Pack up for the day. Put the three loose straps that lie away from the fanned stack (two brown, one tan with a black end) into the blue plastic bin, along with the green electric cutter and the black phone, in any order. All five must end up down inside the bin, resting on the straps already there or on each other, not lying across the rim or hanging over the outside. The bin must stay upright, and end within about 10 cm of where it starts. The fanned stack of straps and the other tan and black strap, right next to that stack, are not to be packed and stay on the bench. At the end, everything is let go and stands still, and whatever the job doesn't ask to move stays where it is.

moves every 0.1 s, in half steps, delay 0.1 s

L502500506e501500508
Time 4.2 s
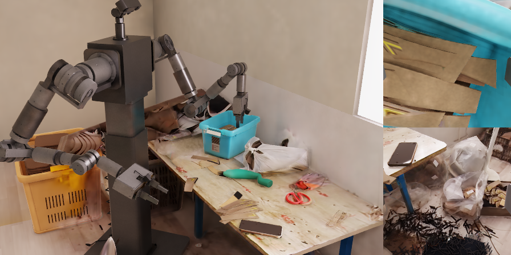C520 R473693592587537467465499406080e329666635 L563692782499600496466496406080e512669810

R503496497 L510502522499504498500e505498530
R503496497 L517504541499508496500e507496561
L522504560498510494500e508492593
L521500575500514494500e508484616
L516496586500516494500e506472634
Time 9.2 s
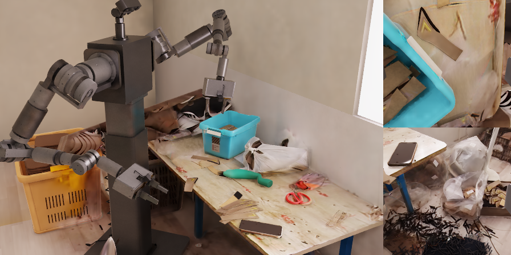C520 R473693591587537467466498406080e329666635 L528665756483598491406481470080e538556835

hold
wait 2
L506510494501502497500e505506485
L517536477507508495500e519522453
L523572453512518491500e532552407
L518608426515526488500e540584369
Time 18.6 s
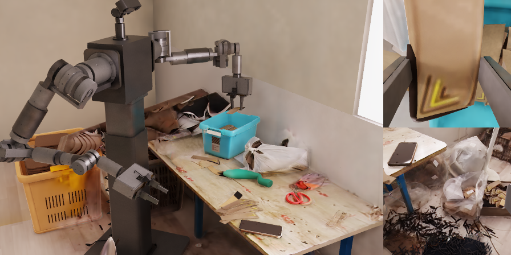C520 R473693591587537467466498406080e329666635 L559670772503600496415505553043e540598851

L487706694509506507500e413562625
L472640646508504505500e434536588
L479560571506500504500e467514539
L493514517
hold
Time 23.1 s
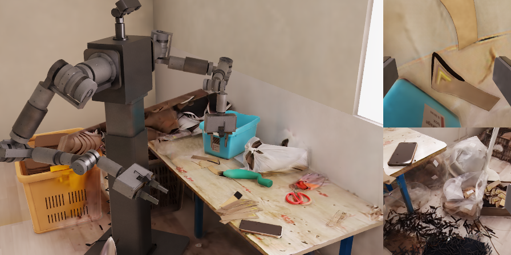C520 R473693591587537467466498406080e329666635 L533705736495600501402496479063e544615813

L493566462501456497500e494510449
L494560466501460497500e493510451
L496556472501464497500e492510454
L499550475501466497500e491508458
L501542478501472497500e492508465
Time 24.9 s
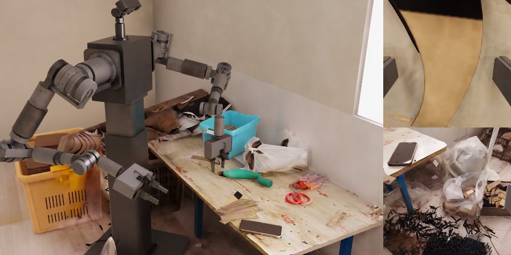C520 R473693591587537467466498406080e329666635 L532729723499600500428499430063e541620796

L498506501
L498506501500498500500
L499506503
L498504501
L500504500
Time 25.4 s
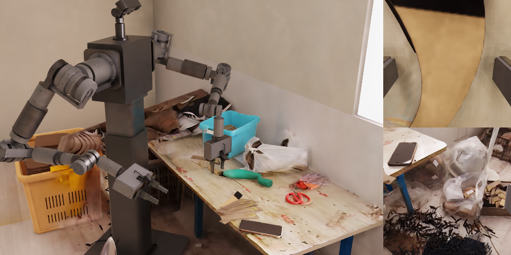C520 R473693591587537467466498406080e329666635 L531730723499600500429499430063e541621796

L498506501
L498504501
L500504500
L500504500
L500504500
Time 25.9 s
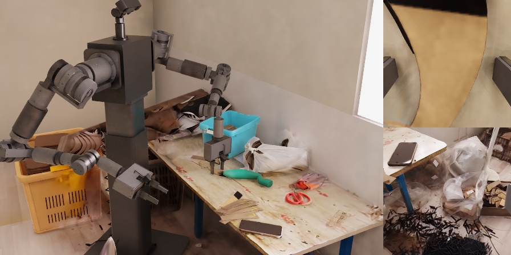C520 R473693591587537467466498406080e329666635 L531731723499600500429499430063e541621796

L500506500
L500506500
hold
hold
hold
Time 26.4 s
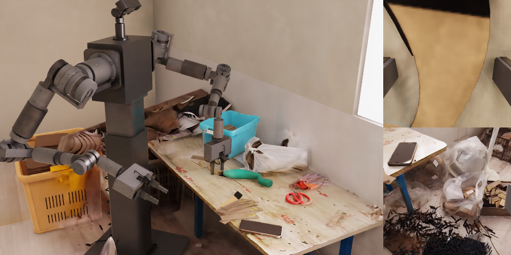C520 R473693591587537467466498406080e329666635 L531732723499600500429499429063e541622796

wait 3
L500502500500500500495
L500502500500500500495
L498502501500500500492
L498500501500500500495
L503500501499502498492
L500498500500500500493
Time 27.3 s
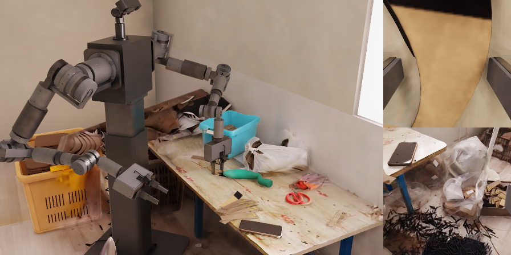C520 R473693591587537467466498406080e329666635 L531732723499600500430499429054e541622796

L501500502500500500492
L500500500500500500494
L500500500500500500494
L502500499500500500495
L500500500500500500492
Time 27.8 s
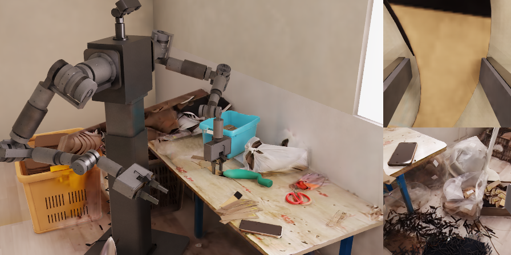C520 R473693591587537467466498406080e329666635 L531732723499600500429499429044e541622796

L500500500500500500495
L500500500500500500495
L500500500500500500506
hold
L496498501
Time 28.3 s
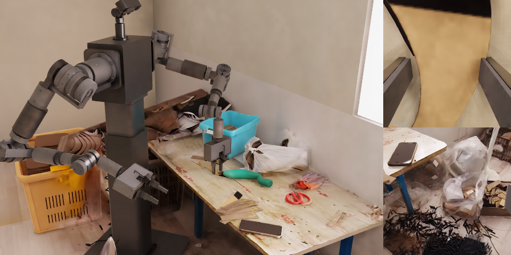C520 R473693591587537467466498406080e329666635 L531732723499600500429499429044e541622796

L492494503
L485494505
L480496509
L481496511
L486498507
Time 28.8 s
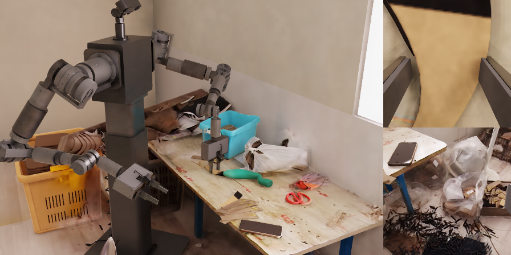C520 R473693591587537467466498406080e329666635 L527731724499600500429499430044e541622796

L488498507
L486496509
L488496509
L490498508
L490498508
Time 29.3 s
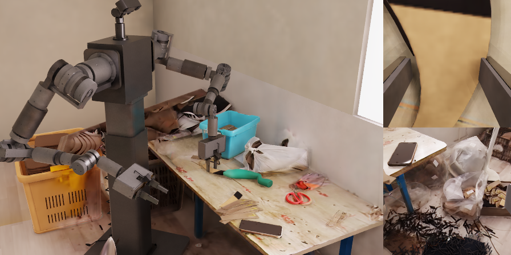C520 R473693591587537467466498406080e329666635 L524730726499600500429499430044e541622798

L490498508
L492498507
L495498504
L494490506
L488480509
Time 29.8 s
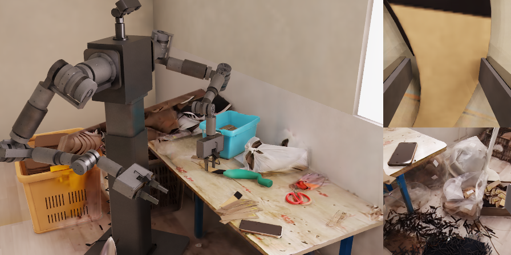C520 R473693591587537467466498406080e329666635 L522729728499600500429499430044e542622799

L489476510
L494486506
L500496500
hold
hold
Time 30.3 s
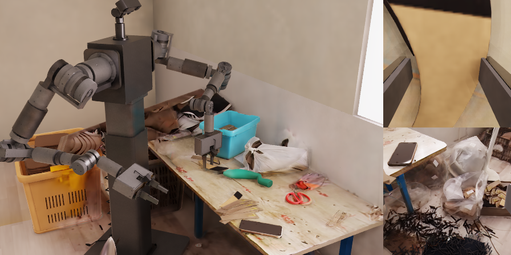C520 R473693591587537467466498406080e329666635 L520727730499600500429499430044e543618803

L518448515500484500500e511472524
L550330550503452501500e529412579
L568242582499436498500e530368623
L554278572495452493500e517388611
L527394535496480495500e503446556
L509476507
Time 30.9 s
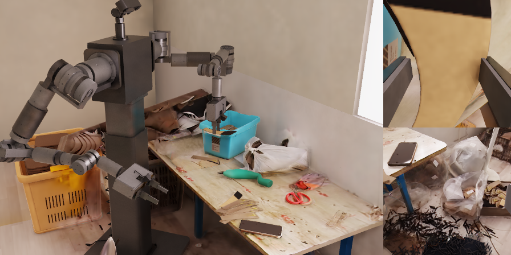C520 R473693591587537467466498406080e329666635 L530685744500600500460500408044e547600820

hold
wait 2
L513500512500488500500e498500518
L544500552500460500500e495500562
L578500599500428500500e483500612
L592500637500408500500e469500643
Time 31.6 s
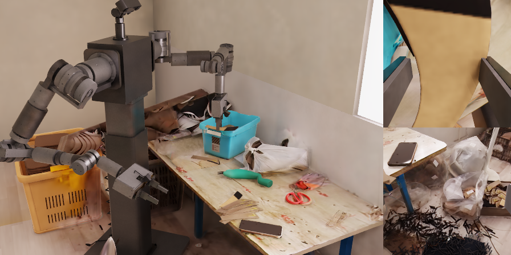C520 R473693591587537467466498406080e329666635 L536684751500600500479500402044e546598829

L587500652500404500500e456500650
L567500639500418500500e453500628
L539500596500446500500e464500583
L516500543500478500500e483500536
L504500511
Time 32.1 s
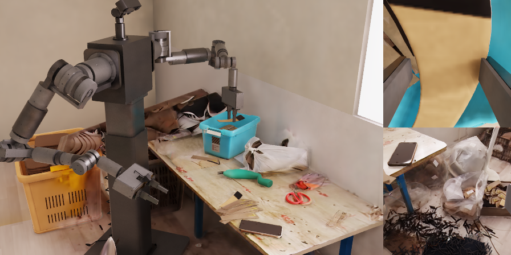C520 R473693591587537467466498406080e329666635 L553684781500600500544500410044e537599858

hold
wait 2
L510526509500486500500e496514506
L527582535498458501500e483544523
L534628564498440501500e469564539
L519614570501452502500e471554536
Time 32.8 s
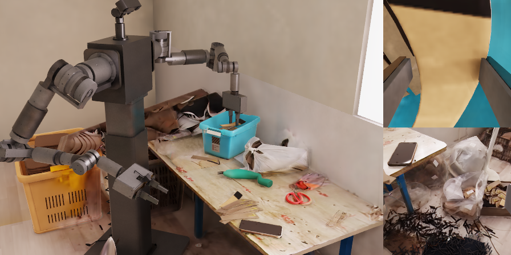C520 R473693591587537467466498406080e329666635 L557694784501600498562498421044e535603860

L502558540503478503500e485526518
L498514511
hold
hold
hold
L500500500500500500515
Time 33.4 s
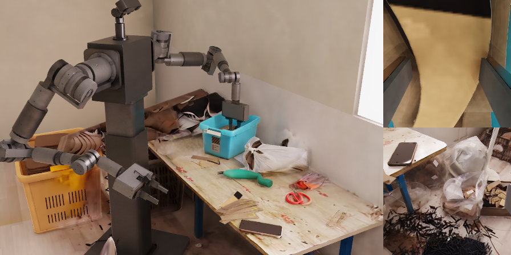C520 R473693591587537467466498406080e329666635 L558705792499600499573500432044e532609865

L500500500500500500515
L500500500500500500506
hold
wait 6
L497496497500506500500e503500497
L487486488505522502500e509500484
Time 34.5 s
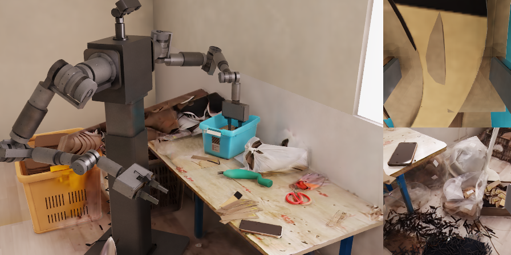C520 R473693591587537467466498406080e329666635 L558705792499600500573500432059e532609864

L476470475510540503500e521500465
L466454459512556504500e528498449
L459444457517568505500e533496437
L458434456519578506500e534494428
L459430462520582508500e532492425
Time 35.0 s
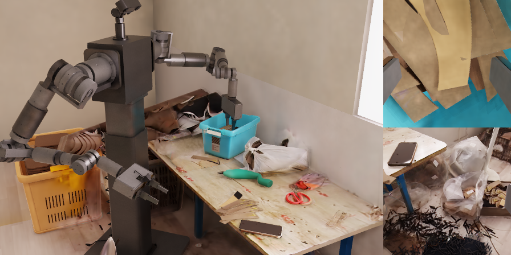C520 R473693591587537467466498406080e329666635 L550695786498599513534513407059e538608854

L464428466519578506500e528492424
L469432473519572506500e524492430
L475440479518564504500e519492436
L483452483514548503500e514492450
L491472488507528502500e508496469
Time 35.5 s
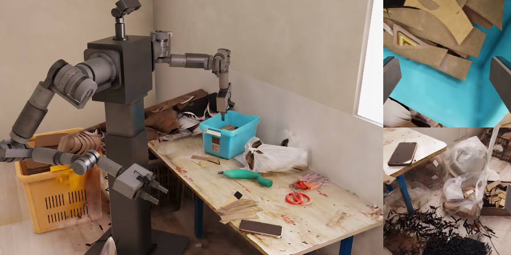C520 R473693591587537467466498406080e329666635 L543678781506595530470531410059e544607837

L497488492502510499500e502498489
hold
hold
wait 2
L495504491503508501500e502500489
L479514471506528506500e506502457
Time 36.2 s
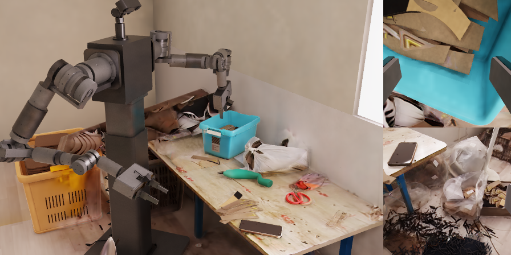C520 R473693591587537467466498406080e329666635 L541675779509595531462532413059e545606832

L459528445511554513500e509502420
L439538426517574517500e507504385
L423542417522586520500e500504360
L416542420524590519500e490502350
L415540429523588517500e479502354
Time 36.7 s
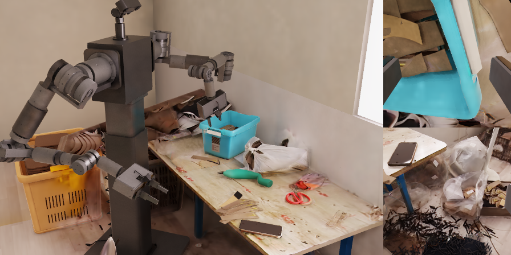C520 R473693591587537467466498406080e329666635 L528684764516591537416532456059e546607809

L424534442523578515500e473502372
L440526458519560510500e471500398
L461516474513536506500e479500435
L484506491505514502500e490500474
L497502497
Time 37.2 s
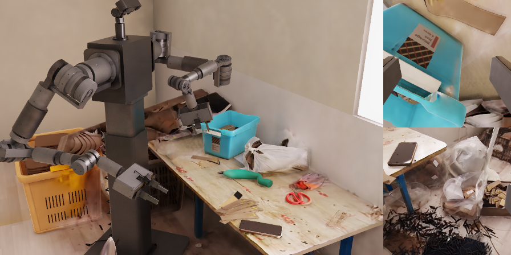C520 R473693591587537467466498406080e329666635 L513690753527588540404525510059e541607784

hold
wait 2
L504516505501506502500e501502502
L513560519505518509500e504508511
L526608542512530517500e506516521
L531638568516540522500e509522531
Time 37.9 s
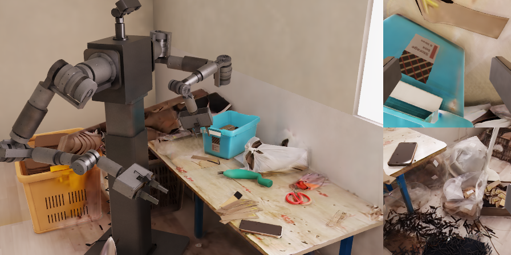C520 R473693591587537467466498406080e329666635 L514699755527588538404520522059e541608785

L529642587517542524500e508526535
L522618590516538520500e507524531
L514574567511524513500e504516522
L505530532506508506500e502506510
L501506508
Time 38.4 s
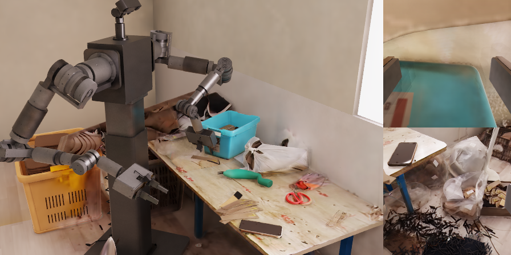C520 R473693591587537467466498406080e329666635 L520727772524588541414500551059e542613791

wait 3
L500504500
L500506500
L499506503
L499506503
L501506502
